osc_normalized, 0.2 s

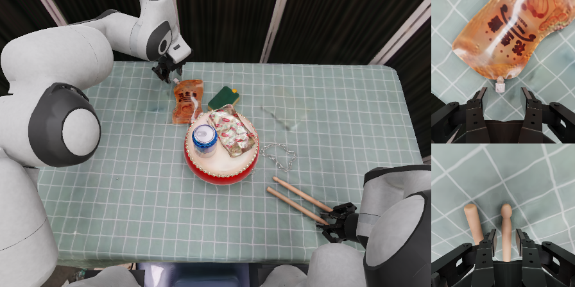R 195 -372 28, 23 36 -90, -84 54 0, 28. L 704 109 54, -2 0 -100, -69 72 2, 45. Camera 123 -38 854, 36 -1 -93, 0 -100 1

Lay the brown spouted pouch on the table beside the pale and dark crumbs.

[-0.014, -0.005, 0.045, -0.016, 0.016, -0.003, 0.35, 0.001, 0.000, -0.063, 0.000, 0.000, 0.000, -0.06]
